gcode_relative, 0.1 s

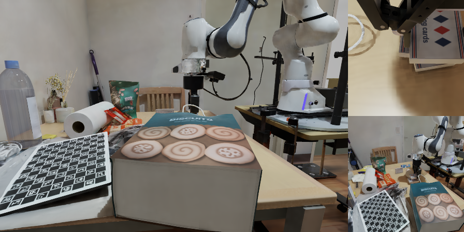R 523 123 62, 0 0 -100, -15 -99 0, 65. Camera 694 808 230, -14 -97 -21, -99 14 -1

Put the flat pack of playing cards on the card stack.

G91 G1 X0.2 Y0.1 Z-1.6 A0.0 B0.0 C0.0 S24.8
